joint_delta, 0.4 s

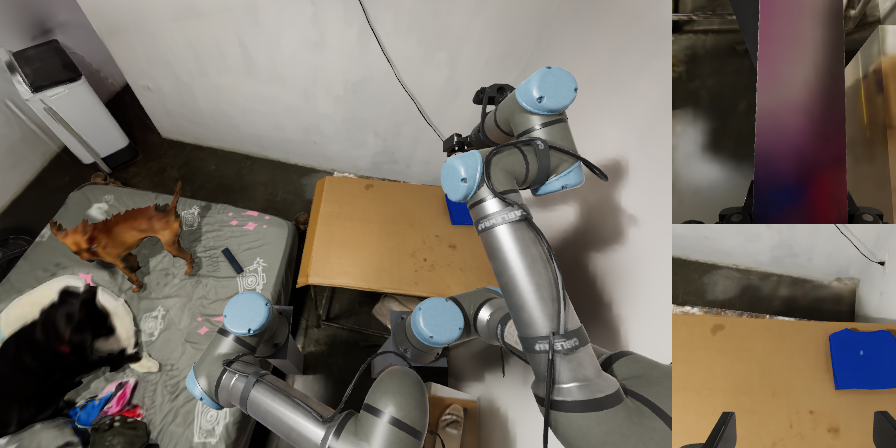R joints -73 -55 -110 -79 82 15, 375 -305 1322, 47 -2 -88, -1 -100 1, 88. L joints 157 -157 -104 -12 106 -103, -263 -226 583, 30 -7 -95, -20 -98 1, 48. Camera -200 15 1874, 53 1 -85, 4 -100 1

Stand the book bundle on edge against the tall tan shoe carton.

L505462537503496502461
